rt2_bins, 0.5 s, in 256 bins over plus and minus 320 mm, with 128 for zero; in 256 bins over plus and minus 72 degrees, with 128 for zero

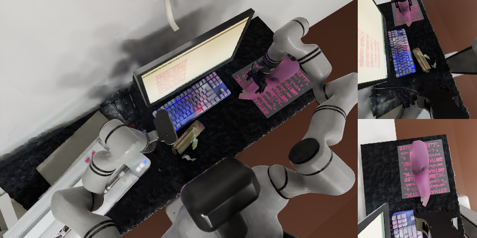R 295 -440 113, 0 1 -100, -99 12 0, 63. L 282 29 166, 0 -22 -98, -97 24 -5, 46. Camera 127 49 934, 25 -17 -95, -55 -83 0

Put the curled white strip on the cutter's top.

0 128 128 128 128 128 128 0 102 103 102 127 133 79 74
